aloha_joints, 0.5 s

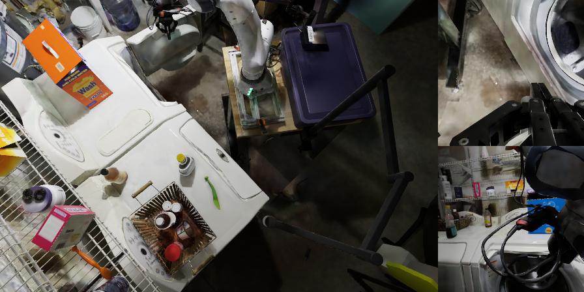R joints -24 30 -24 -109 35 111 18, 426 -330 27, 4 48 -88, 100 6 7, 0. Camera 272 660 1192, -4 -25 -97, -99 14 0
[-0.424, 0.527, -0.424, -1.910, 0.618, 1.943, 0.312, 0.00]

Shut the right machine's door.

[-0.438, 0.614, -0.462, -1.648, 0.428, 1.845, 0.217, 0.00]
